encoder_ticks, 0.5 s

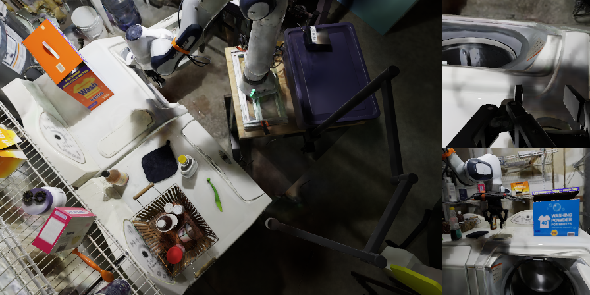R joints -16 -1 17 -135 3 134 -38, 499 13 126, 0 2 -100, -61 79 2, 46. Camera 272 660 1192, -4 -25 -97, -99 14 0
1868,2040,2238,514,2078,3574,1618,46

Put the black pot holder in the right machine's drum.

1916,2075,2281,560,2040,3558,1744,46
